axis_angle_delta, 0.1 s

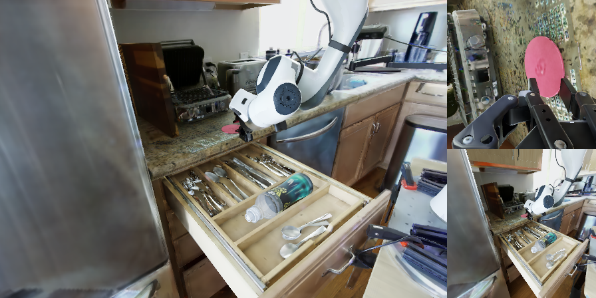R 635 53 36, 75 -43 -50, -43 25 -87, 30. Camera 152 650 340, 61 -65 -46, -74 -67 -4

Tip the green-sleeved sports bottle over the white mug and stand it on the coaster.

position: -2.6 1.4 2.4; rotation: -0.10 0.70 -0.71 0.1; gripper: 4.1
